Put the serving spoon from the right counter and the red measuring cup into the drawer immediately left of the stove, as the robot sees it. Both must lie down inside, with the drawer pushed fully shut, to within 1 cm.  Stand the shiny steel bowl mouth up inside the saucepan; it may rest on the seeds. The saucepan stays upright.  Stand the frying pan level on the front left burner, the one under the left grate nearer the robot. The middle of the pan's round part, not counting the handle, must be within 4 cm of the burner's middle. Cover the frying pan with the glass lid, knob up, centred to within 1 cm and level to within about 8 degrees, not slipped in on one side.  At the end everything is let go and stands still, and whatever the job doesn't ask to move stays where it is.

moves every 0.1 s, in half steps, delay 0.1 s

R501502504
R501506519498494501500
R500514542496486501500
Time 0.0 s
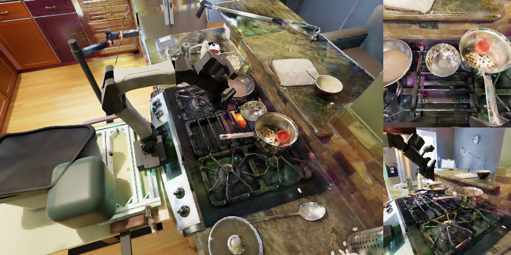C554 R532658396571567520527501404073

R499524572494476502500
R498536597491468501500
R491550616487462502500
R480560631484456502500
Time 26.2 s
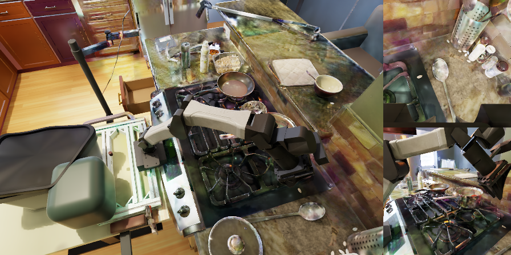C554 R578662312567570475481484403030

R499490498
R499490498
R499492498
R500494500
R497496500
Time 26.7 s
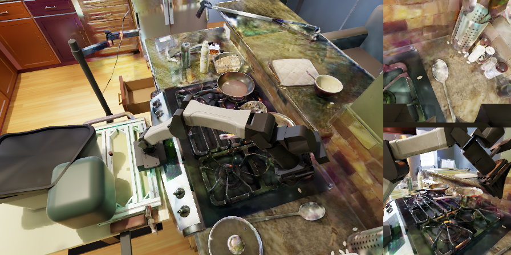C554 R579661312567570475481484403030

R497496500
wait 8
R504510495501496494500
R509522491503492490500
R520544483503486480500
R535552473505482469500
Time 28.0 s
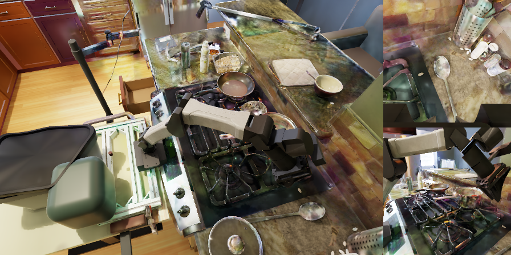C554 R577665312566571477483485403030

R542546470503480466500
R554540469503478459500
R562532473502476454500
R562538476504474453500
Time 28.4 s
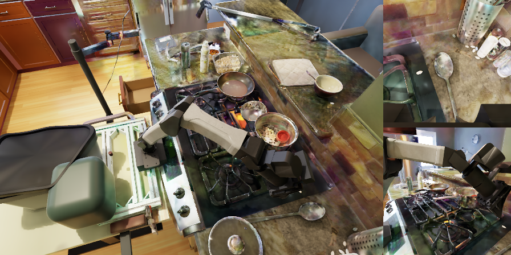C554 R578679308573566485488492401030

R559542476503474456500
R558552474504476458500
R554570476505476462500
R549596483510478469500
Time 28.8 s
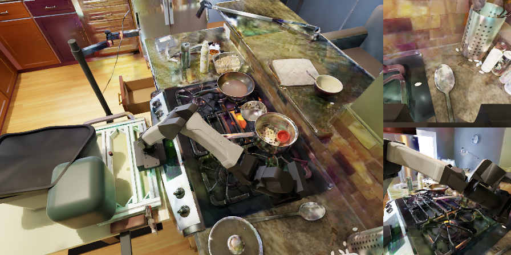C554 R584685303586551493495495400030

R542608487513478474500
R534588493511482478500
R530576494511484480500
R527564496509486481500
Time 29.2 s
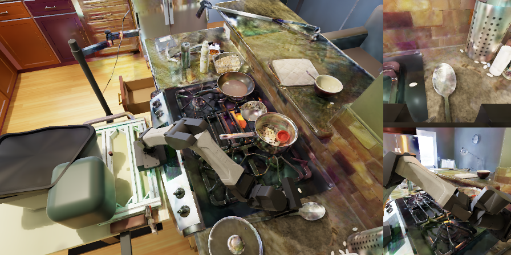C554 R588699300591542502503499400030

R523552498507488483500
R518554497508490487500
R514552500507492490500
R512550499507494493500
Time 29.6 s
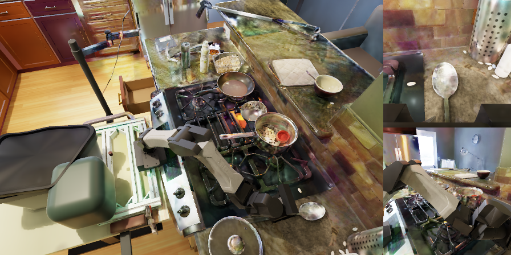C554 R590705299593536507507500400030

R510550500508496494500
R507550500508496497500
R507544500508496497500
R504544499506496498500
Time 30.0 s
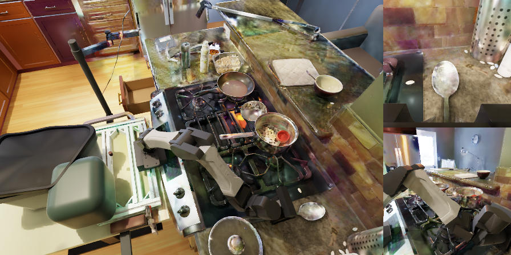C554 R591708299594533508508501400030

R504544499506498498500
R504540499506498498500
R504540499506498498500
R503544500507498500500
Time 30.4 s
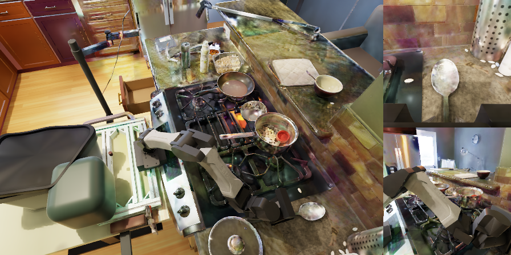C554 R592710299594532508509501400030

R501542502507498500500
R501540502508498501500
R501536502506498501500
R501534502506498501500
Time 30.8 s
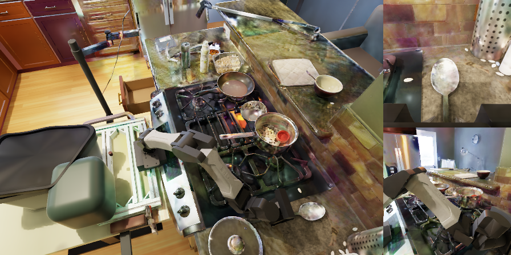C554 R592711299594532508509501400030

R501534502506498501500
R501534502507498503500
R500532503507498503500
R500518500
R503504500
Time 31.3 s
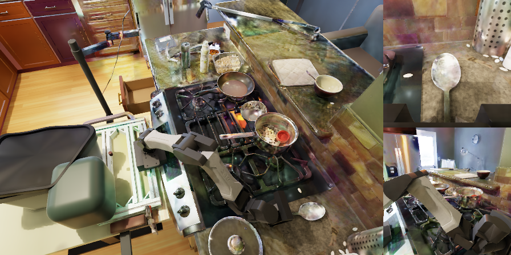C554 R592714299594532510510503401030

R502506499
R500504500
R498504501
R498504501
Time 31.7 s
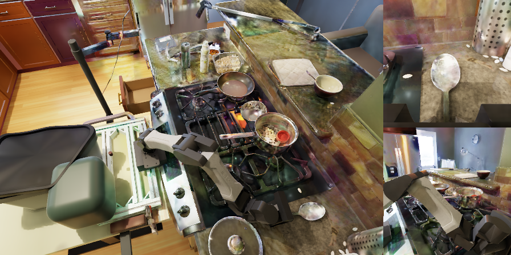C554 R592714299594532510510503401030

R498504501501500502495
R498504501501500502495
R498504501501500502495
R498504501501500502491
R500504503501500502491
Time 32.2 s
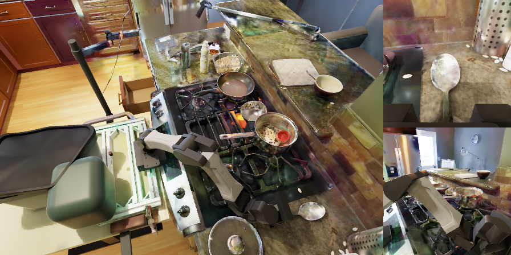C554 R592714299594531510510503401022

R500504503501500502491
R498504501501500502495
R498504501501500502493
R498504501501502502495
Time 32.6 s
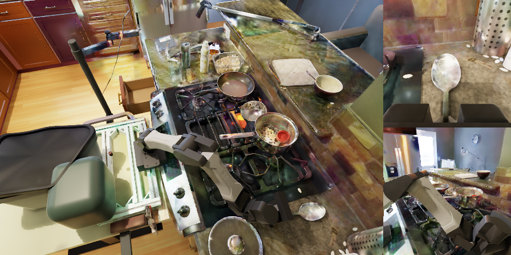C554 R592714299594531511510503401006

R498504501501500502495
R499504498501502502495
R499504498501502502505
hold
R497504500
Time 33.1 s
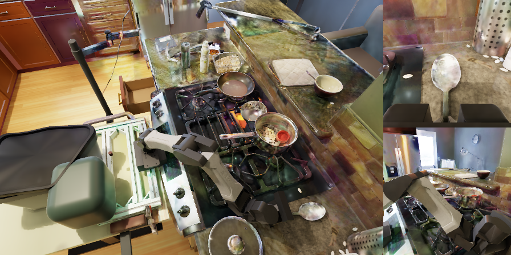C554 R592714299594531511510503401006

R497504500
R497504500
hold
hold
hold
R498504501
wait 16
R508498504
R519492506
R526486509
R535480512
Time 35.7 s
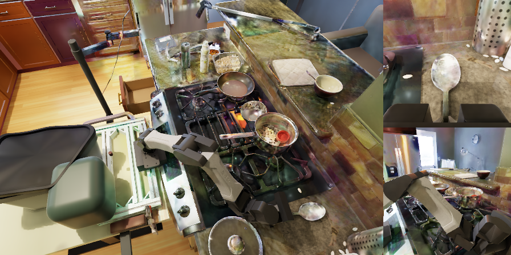C554 R592714299594532511510505401006

R541458520
R546438527495498496500
R534396535495498493500
R522356541493498490500
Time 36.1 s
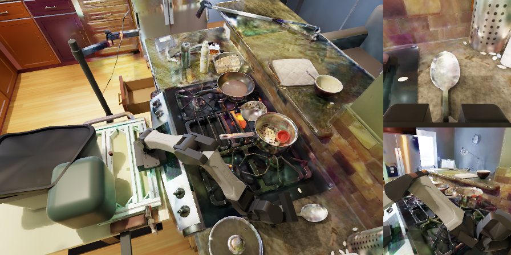C554 R593714298593537507505506400007

R520358539494494487500
R522362531493492483500
R514332530488496476505
R512350521485498476500
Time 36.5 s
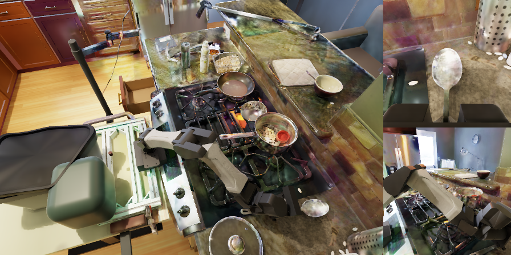C554 R593710303591541508504510401007

R502322528482500474500
R515330514479498471500
R519350509480496472500
R512336521478498469500
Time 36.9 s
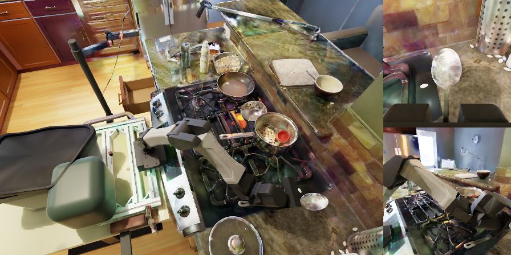C554 R590701307590542506502510401007

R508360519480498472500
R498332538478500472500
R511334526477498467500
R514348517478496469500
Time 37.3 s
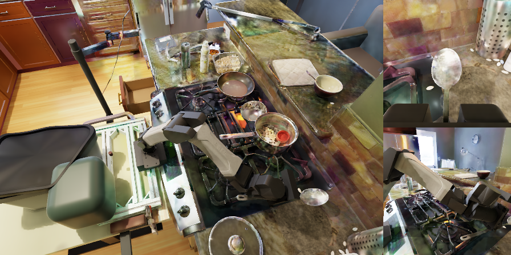C554 R588695311591542503499509400004

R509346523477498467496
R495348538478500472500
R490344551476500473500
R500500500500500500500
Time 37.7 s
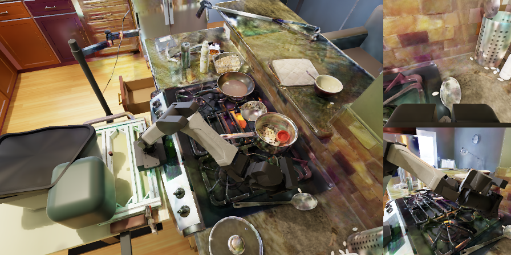C554 R585685315592540500498505400000

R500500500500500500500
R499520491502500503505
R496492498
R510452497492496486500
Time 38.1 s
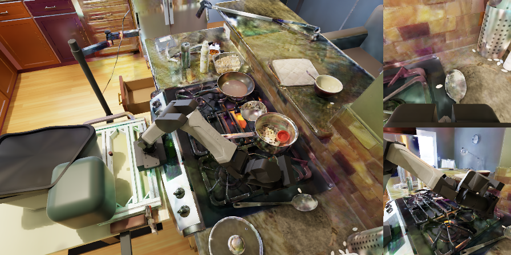C554 R583690317589546499495508400000

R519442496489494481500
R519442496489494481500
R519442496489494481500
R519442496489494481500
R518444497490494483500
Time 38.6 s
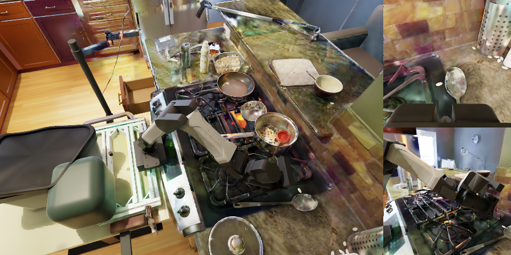C554 R583690317589546499495508400000

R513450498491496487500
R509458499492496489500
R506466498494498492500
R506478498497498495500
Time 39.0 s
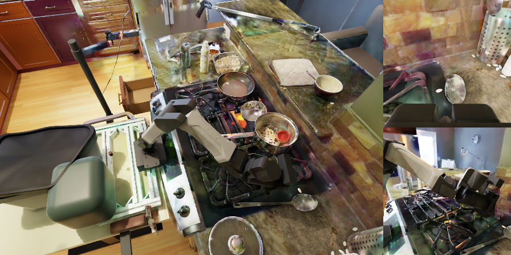C554 R584685317591541500497506400000

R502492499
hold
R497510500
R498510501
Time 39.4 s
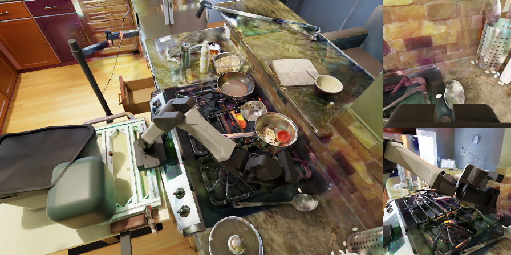C554 R585682317592539500498504400000

R498510501
R501514494500494500514
R504518485499488498513
R512534475497478495532
R518554463495472493518
R516592464497470495512
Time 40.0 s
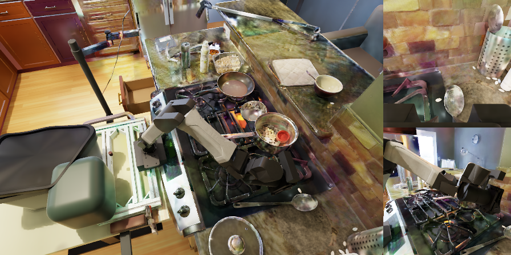C554 R587680315594535505505501400030

R514614475498470497500
R510594493499476498500
R511578502499482498500
R513558501497488495500
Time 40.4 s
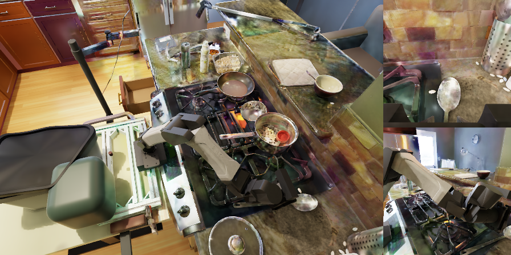C554 R587693309593534515516501401035

R514546500495490493500
R510554497498494497500
R508560497
R506554498
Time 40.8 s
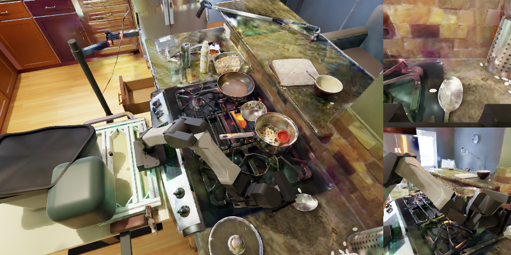C554 R589696309593532519520498402035

R504554499
R503552500
R503548500
R500552500
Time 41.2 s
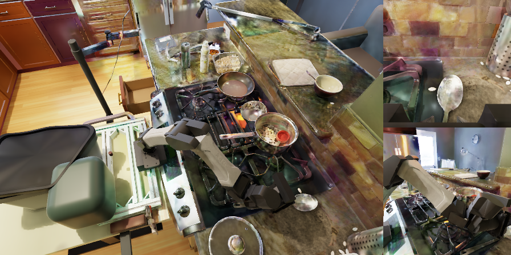C554 R590699309593531519520497402035

R498558501
R498558501
R498560504503498505500
R498560504503498505500
